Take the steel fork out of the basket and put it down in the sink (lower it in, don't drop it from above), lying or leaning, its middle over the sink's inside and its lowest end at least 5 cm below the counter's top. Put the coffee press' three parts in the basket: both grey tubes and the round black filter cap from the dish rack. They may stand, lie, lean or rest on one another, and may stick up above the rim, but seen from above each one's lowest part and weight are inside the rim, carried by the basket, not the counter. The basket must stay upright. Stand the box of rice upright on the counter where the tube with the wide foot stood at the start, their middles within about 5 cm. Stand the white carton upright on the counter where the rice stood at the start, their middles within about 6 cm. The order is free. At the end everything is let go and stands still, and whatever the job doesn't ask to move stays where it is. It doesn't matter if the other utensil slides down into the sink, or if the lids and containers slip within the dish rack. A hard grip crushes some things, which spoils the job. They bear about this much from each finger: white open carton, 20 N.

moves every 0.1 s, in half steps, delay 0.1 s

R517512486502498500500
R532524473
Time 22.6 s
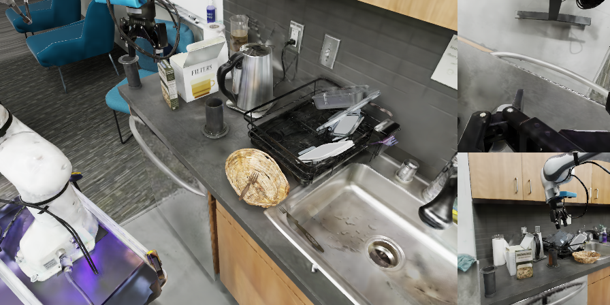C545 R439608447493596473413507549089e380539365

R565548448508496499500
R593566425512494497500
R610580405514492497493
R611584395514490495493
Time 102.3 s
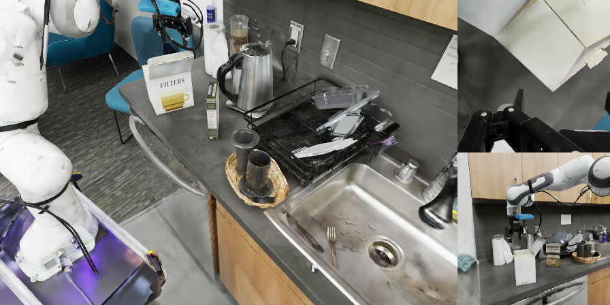C545 R449631522500600500408500539087e407554410

hold
hold
hold
hold
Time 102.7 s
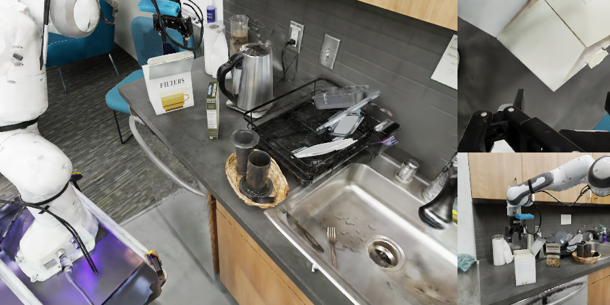C545 R449631522500600500408500539087e407553410

hold
hold
hold
hold
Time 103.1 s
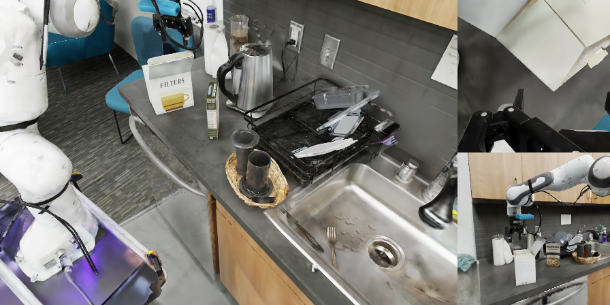C545 R449631522500600500408500539087e406553410

hold
hold
hold
hold
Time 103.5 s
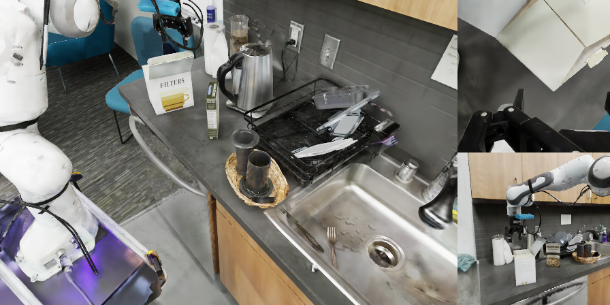C545 R449631522500600500408500539087e406553410

done
